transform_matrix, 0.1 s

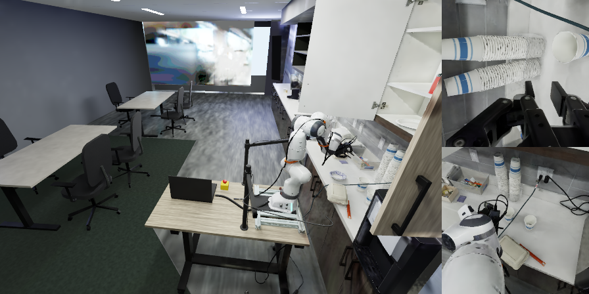R 510 338 343, 85 5 -53, -52 -5 -85, 25. Camera -340 -1300 1191, -13 88 -46, 99 15 0
matrix: 0.066 -0.523 0.850 0.510 -0.998 -0.049 0.047 0.338 0.017 -0.851 -0.525 0.343; gripper: 0.025

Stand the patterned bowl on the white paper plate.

matrix: 0.092 -0.523 0.847 0.509 -0.996 -0.058 0.073 0.349 0.011 -0.850 -0.526 0.313; gripper: 0.026
